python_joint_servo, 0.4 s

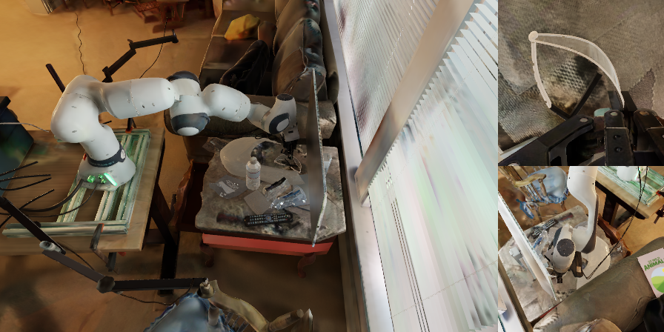R joints 3 82 24 -56 -48 136 78, 743 201 36, 16 -11 -98, 59 81 0, 5. Camera 508 -715 1112, 2 63 -78, 100 -3 0
arm.servo_j([0.047, 1.429, 0.413, -0.974, -0.839, 2.368, 1.357])
arm.gripper.move(0.005)

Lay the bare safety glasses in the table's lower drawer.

arm.servo_j([0.052, 1.373, 0.410, -1.058, -0.849, 2.381, 1.407])
arm.gripper.move(0.000)
